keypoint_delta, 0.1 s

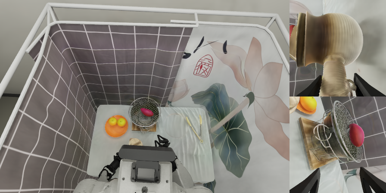R 110 1196 319, -46 28 84, 29 -84 45, 59. L -125 1284 232, 56 38 74, -7 91 -41, 47. Camera 1389, 1 87 49, 100 -2 0

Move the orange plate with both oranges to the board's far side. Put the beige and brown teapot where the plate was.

R516494495500499503512495507 L518499510511476502510523479
